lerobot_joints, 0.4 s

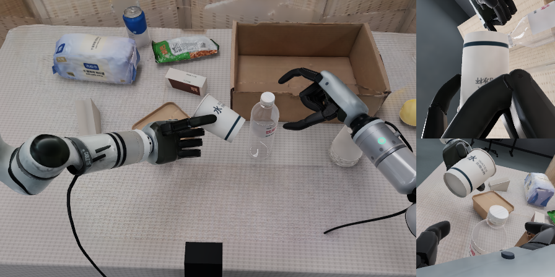R joints 31 -85 10 -82 -85 64 27, 418 -127 202, -2 97 -26, 97 8 21, 86, tips -3 85 134, -11 155 142, -18 80 87, -32 84 75, -49 86 65. L joints -54 -76 -16 -113 23 35 -60, 375 13 203, 48 -79 38, 58 -4 -81, 57, tips 21 87 128, 42 134 145, 31 82 79, 47 86 69, 60 82 58. Camera -11 -21 729, 55 6 -84, 6 -100 -4
{"right_j1.pos": 31.1, "right_j2.pos": -85.3, "right_j3.pos": 10.4, "right_j4.pos": -82.4, "right_j5.pos": -85.3, "right_j6.pos": 64.3, "right_j7.pos": 27.5, "right_grip.pos": 85, "right_thumb_x.pos": -3.2, "right_thumb_y.pos": 84.9, "right_thumb_z.pos": 134.3, "right_index_x.pos": -10.6, "right_index_y.pos": 155.1, "right_index_z.pos": 142.4, "right_middle_x.pos": -18.1, "right_middle_y.pos": 80.3, "right_middle_z.pos": 87.0, "right_ring_x.pos": -32.4, "right_ring_y.pos": 83.9, "right_ring_z.pos": 75.3, "right_little_x.pos": -49.1, "right_little_y.pos": 86.0, "right_little_z.pos": 64.8, "left_j1.pos": -54.5, "left_j2.pos": -76.3, "left_j3.pos": -15.7, "left_j4.pos": -113.3, "left_j5.pos": 23.2, "left_j6.pos": 34.6, "left_j7.pos": -60.2, "left_grip.pos": 55, "left_thumb_x.pos": 20.9, "left_thumb_y.pos": 87.0, "left_thumb_z.pos": 127.6, "left_index_x.pos": 41.6, "left_index_y.pos": 134.0, "left_index_z.pos": 144.8, "left_middle_x.pos": 31.1, "left_middle_y.pos": 82.2, "left_middle_z.pos": 78.9, "left_ring_x.pos": 47.2, "left_ring_y.pos": 86.0, "left_ring_z.pos": 68.9, "left_little_x.pos": 59.9, "left_little_y.pos": 81.8, "left_little_z.pos": 57.6}

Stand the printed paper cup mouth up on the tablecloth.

{"right_j1.pos": 38.1, "right_j2.pos": -84.0, "right_j3.pos": 5.8, "right_j4.pos": -69.9, "right_j5.pos": -89.2, "right_j6.pos": 55.7, "right_j7.pos": 42.8, "right_grip.pos": 91, "right_thumb_x.pos": -3.2, "right_thumb_y.pos": 85.4, "right_thumb_z.pos": 133.9, "right_index_x.pos": -10.7, "right_index_y.pos": 154.5, "right_index_z.pos": 142.4, "right_middle_x.pos": -18.0, "right_middle_y.pos": 80.3, "right_middle_z.pos": 87.0, "right_ring_x.pos": -32.4, "right_ring_y.pos": 83.9, "right_ring_z.pos": 75.3, "right_little_x.pos": -49.1, "right_little_y.pos": 86.0, "right_little_z.pos": 64.8, "left_j1.pos": -58.7, "left_j2.pos": -78.5, "left_j3.pos": -10.8, "left_j4.pos": -113.2, "left_j5.pos": 23.1, "left_j6.pos": 43.0, "left_j7.pos": -52.9, "left_grip.pos": 55, "left_thumb_x.pos": 20.9, "left_thumb_y.pos": 87.0, "left_thumb_z.pos": 127.6, "left_index_x.pos": 41.6, "left_index_y.pos": 134.0, "left_index_z.pos": 144.8, "left_middle_x.pos": 31.1, "left_middle_y.pos": 82.2, "left_middle_z.pos": 78.9, "left_ring_x.pos": 47.2, "left_ring_y.pos": 86.0, "left_ring_z.pos": 68.9, "left_little_x.pos": 59.9, "left_little_y.pos": 81.8, "left_little_z.pos": 57.6}
